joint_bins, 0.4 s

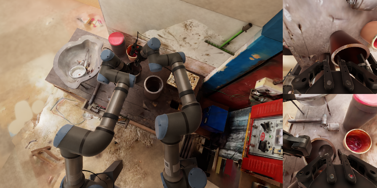R joints 91 -40 51 -108 -67 -63, 836 -53 150, 12 40 -91, 91 -42 -6, 29. L joints 65 -45 59 -107 -114 -91, 730 -8 149, -12 -40 -91, 90 -42 6, 33. Camera 291 -17 1248, 26 -4 -97, -15 -99 0

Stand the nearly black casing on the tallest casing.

128 128 129 126 128 128 84 128 128 129 126 128 127 97
